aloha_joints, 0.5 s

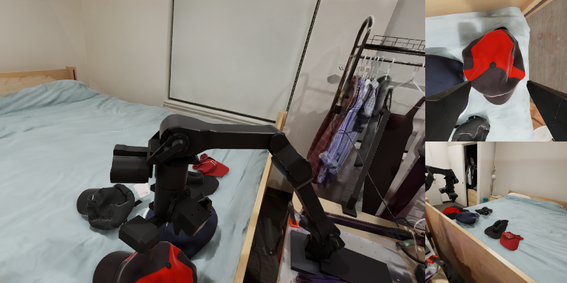R joints 32 128 129 -87 -5 -135, 370 246 201, 1 11 -99, 23 97 11, 80. Camera 212 536 592, 24 -88 -42, -94 -31 11
[0.554, 2.239, 2.254, -1.517, -0.089, -2.354, 0.93]

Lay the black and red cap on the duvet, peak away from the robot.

[0.441, 1.884, 2.014, -1.305, 0.008, -1.899, 0.93]
